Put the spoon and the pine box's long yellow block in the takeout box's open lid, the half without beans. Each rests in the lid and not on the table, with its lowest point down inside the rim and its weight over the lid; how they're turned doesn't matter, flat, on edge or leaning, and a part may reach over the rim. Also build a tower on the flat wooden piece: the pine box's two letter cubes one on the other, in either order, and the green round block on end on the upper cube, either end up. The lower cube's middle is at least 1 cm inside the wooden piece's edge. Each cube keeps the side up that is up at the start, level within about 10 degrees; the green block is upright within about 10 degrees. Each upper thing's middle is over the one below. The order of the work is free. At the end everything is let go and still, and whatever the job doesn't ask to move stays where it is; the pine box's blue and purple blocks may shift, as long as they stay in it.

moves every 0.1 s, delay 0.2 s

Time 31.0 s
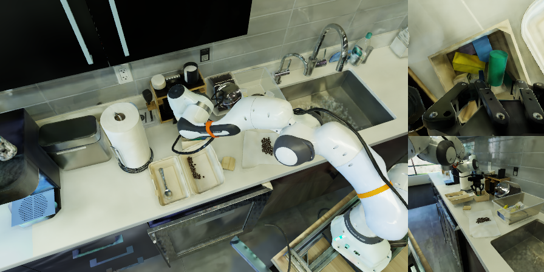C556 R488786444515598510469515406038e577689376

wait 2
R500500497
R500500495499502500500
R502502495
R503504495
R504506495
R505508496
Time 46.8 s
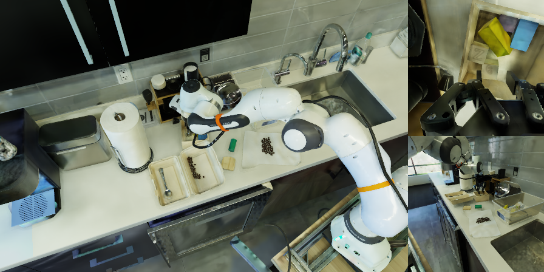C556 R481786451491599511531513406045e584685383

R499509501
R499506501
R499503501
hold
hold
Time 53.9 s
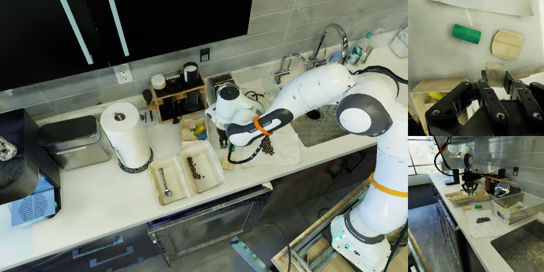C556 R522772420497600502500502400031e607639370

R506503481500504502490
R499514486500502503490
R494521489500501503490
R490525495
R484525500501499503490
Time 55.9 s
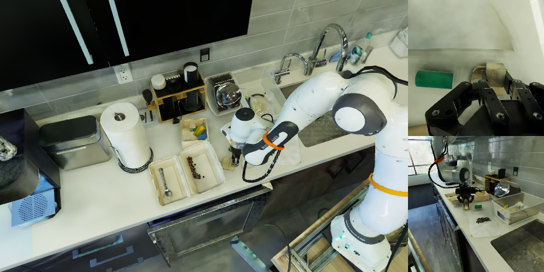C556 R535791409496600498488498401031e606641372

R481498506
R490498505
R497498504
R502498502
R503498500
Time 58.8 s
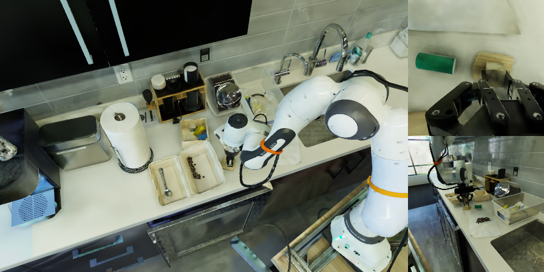C556 R529792410497600507491507401034e601643370

R497501503
R496501502
R497501501
R497502500
R499502500
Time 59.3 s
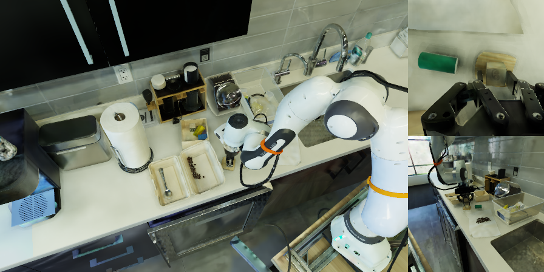C556 R529792411497600509490508401043e601643370

hold
hold
R501489498
R502476496
R501461496499500500522
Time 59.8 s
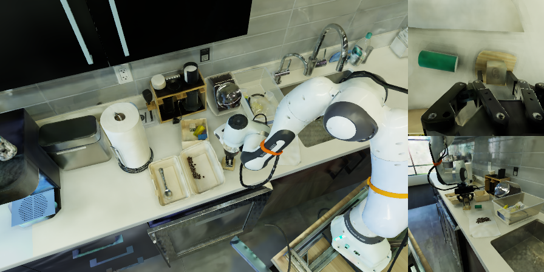C556 R529792411496599510490509401043e601642369

R502448496499500500522
R493446508499506498519
R484448521499510497509
R475461529498513497500
R468475533498514497500
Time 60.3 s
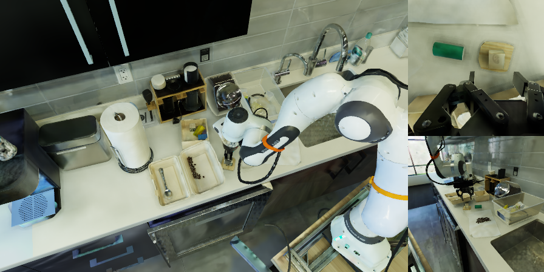C556 R526779413496599512487511401065e604638365

R464487533497513497500
R471499522496510498500
R468507523496510498500
R467511526496510498500
R463510531497512498500
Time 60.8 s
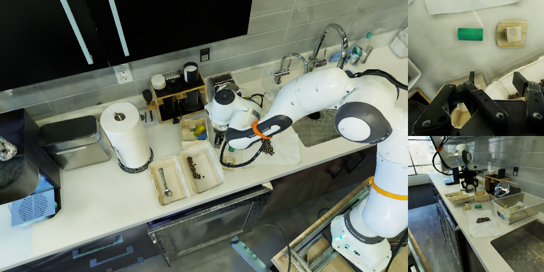C556 R519768423499599514475514404065e604638365

R469509524497509498500
R467509525497509498500
R466510527496510498500
R462509531496512498500
R469509524496509498500
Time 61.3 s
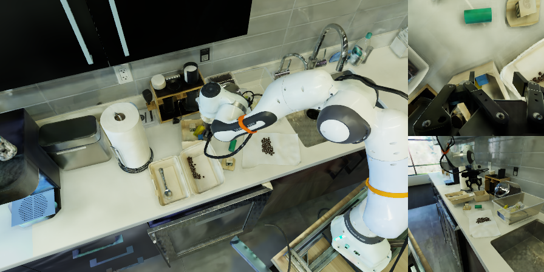C556 R509769434503599515464515408065e596647370

R467512526497510498500
R466514527497511498500
R465515529496512498500
R470527526496509499500
R477537521496507500500
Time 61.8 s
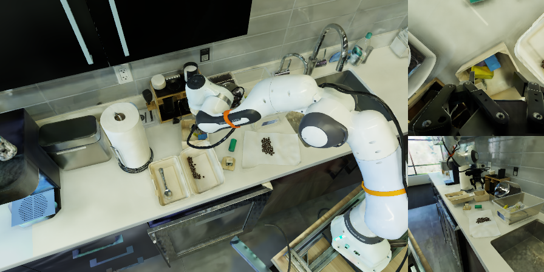C556 R499769444507599515453517413065e588659373

R485537513496504500500
R491537508496503500500
R495532503496502500500
R497527501496502500500
R499524500496502500500
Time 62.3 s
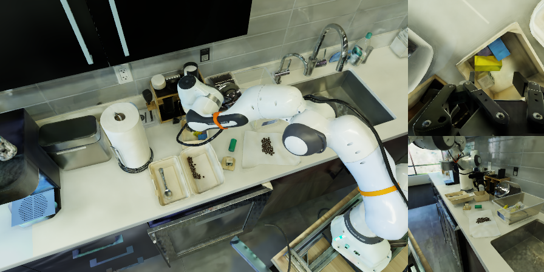C556 R493777451508599515448517416065e582674377

R499521500496501500500
R500519499496501500500
R499516499496501501500
R500515498496501501500
R500516499496501501500
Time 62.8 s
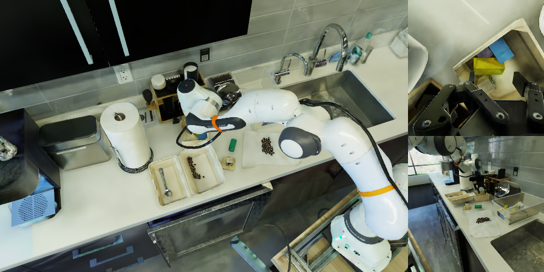C556 R493784452509598515448517417065e581680377

R500517499496501501500
R499518499496501501500
R499516499496501501500
R498513499496501501500
R498510499496501501500
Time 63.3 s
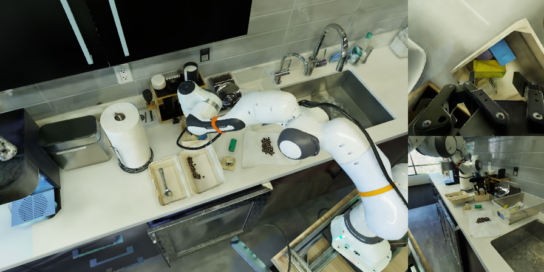C556 R493786452510598515447517417065e580682378

R499509498496501501500
R500509497496501501500
R500509497496500501500
R501508497497500501500
R501505499
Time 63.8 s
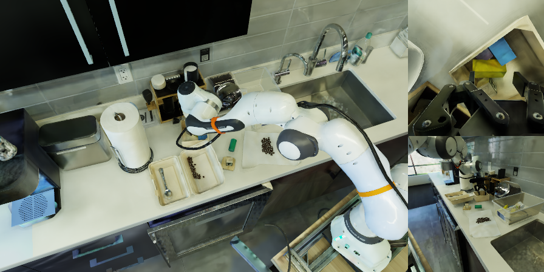C556 R493788452509599514447516417065e580684378

R501502500
hold
hold
hold
hold
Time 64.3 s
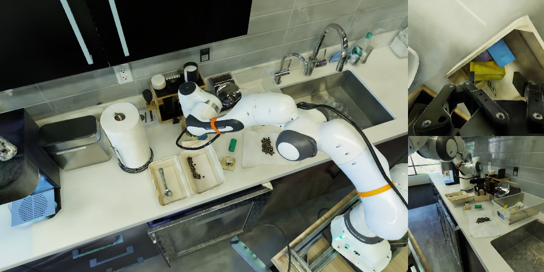C556 R493789452508599512447514417065e580685378

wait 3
R500500498
R500500498
R502499500
R504499503
R505499504
R505501503
R504503501
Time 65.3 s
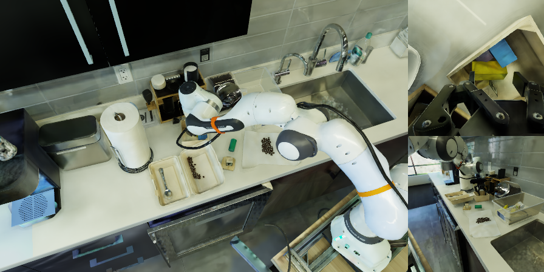C556 R493789453508599512447514417065e580685378

R504505499
R503507498
R503509498
R502510500
R501510501
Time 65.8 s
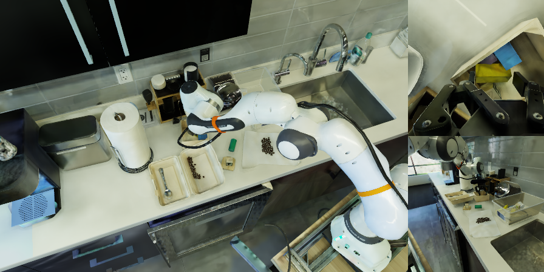C556 R495790453509599511447514417065e581685379

R500510502
R499510502
R499510502
R498508502
R498506502
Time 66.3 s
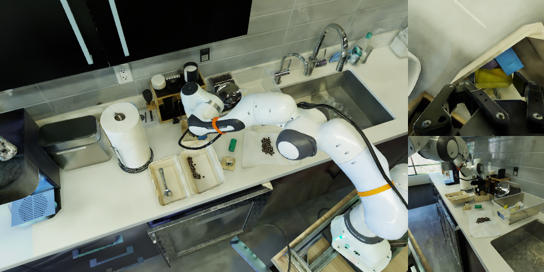C556 R496793453510599511447514417065e581686379

R498504502
R498503502
R498503502
R498503502
R499503502
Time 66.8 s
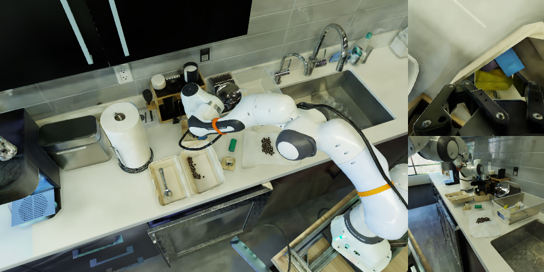C556 R496794453509599511447514417065e581687379

R500502501
hold
hold
hold
hold
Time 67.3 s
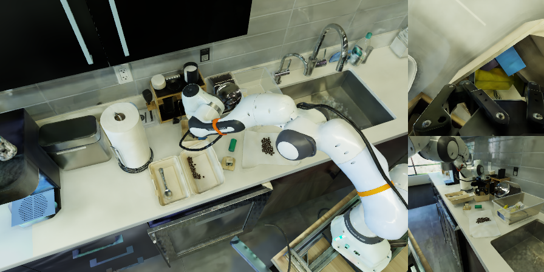C556 R495795453508599511447514417065e581687379

hold
R501499500500500499460
R501499500500500499460
R501499500500500499460
R501499500500500499460
R501499500500500499460
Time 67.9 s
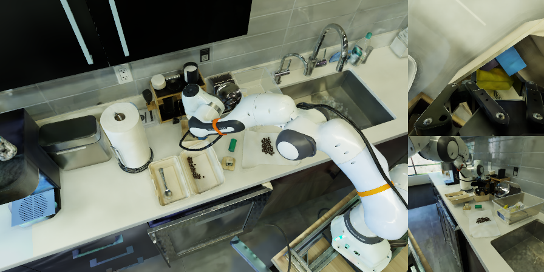C556 R495795453508599511447514417060e581687379

R501499500500500499460
hold
hold
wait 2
R500493497
R500488493
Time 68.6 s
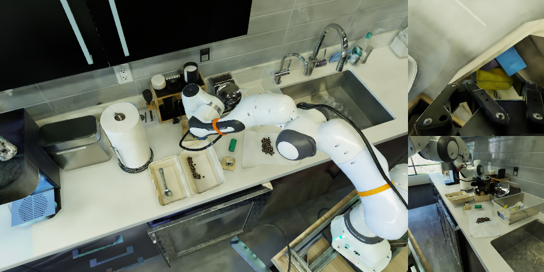C556 R496795453508599511447514417060e581687379

R499476491
R499466489
R499452487
R500442484
R496448473500497500490
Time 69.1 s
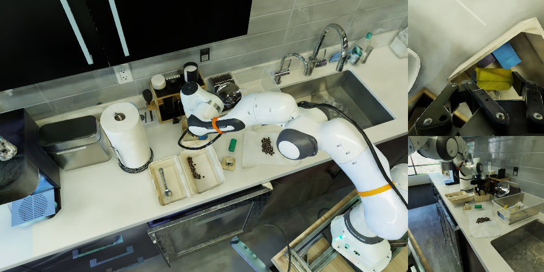C556 R494789453508599512447514416060e581683378

R492457463500494501490
R493472460500493501490
R492486455500490502490
R490495454501487503490
R487500453501485504490
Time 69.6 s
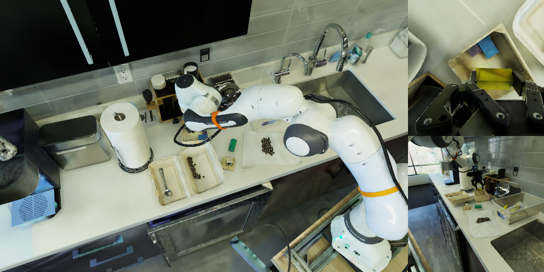C556 R491773446507599513450514414060e582672375

R492501464501489503490
R491499464502489503490
R489497463502488504490
R485497457502486505490
R483497452502485505490
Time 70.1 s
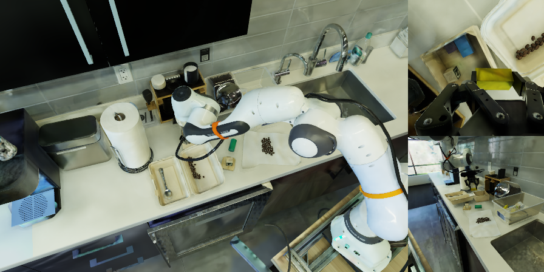C556 R485773431503599514464514408060e582664370

R483496450502484505490
R483496450502484505490
R490496465502489504490
R490496466502489504490
R488496465502488504490
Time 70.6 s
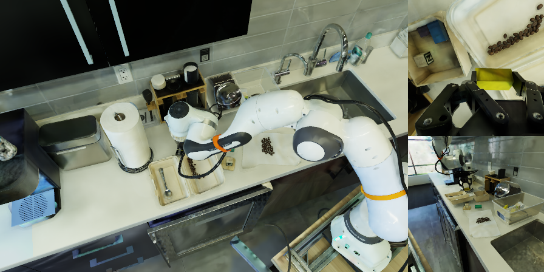C556 R478774414497599516480515403060e581660365

R484496458502486505490
R488496466501489504490
R487498464501488504490
R486500464501487505490
R484501462502485505490
